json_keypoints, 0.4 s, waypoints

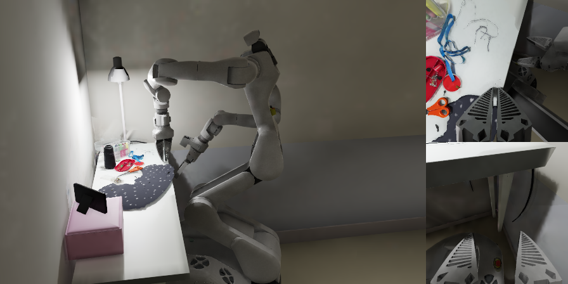R 246 -240 -139, 58 0 -82, -1 -100 0, 119. L 276 -45 19, -1 0 -100, -85 -53 1, 11. Base. Camera -218 1860 820, 12 -93 -34, -99 -13 0
{"right": {"points": [176.4, -239.5, -40.9, 246.4, -170.6, -138.7, 245.5, -309.5, -138.6]}, "left": {"points": [276.2, -44.8, 139.4, 262.6, -53.0, 19.4, 288.5, -36.7, 19.3]}, "base": [0.0, 0.0, 0.000]}

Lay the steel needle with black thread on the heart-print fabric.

{"right": {"points": [176.7, -239.3, -40.5, 246.6, -170.6, -138.5, 245.5, -309.5, -138.2]}, "left": {"points": [278.0, -45.6, 134.3, 264.2, -54.3, 14.3, 291.3, -37.3, 14.3]}, "base": [-0.1, 0.2, -0.001]}
